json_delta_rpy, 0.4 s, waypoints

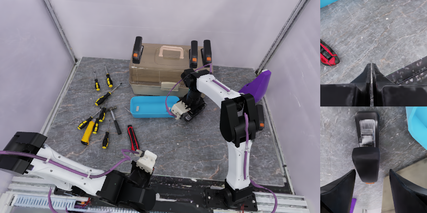R 405 -164 66, 1 0 -100, 70 72 1, 53. L 91 23 118, 84 -38 -38, -42 -91 -2, 0. Camera -127 -19 854, 55 3 -83, 7 -100 1

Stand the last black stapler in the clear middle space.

{"right": {"position": {"x": 1.3, "y": -7.8, "z": -22.5}, "rotation": {"roll": -0.6, "pitch": 1.3, "yaw": 0.0}}, "left": {"position": {"x": 0.1, "y": 0.0, "z": 0.1}, "rotation": {"roll": 0.1, "pitch": 0.5, "yaw": 0.4}}}
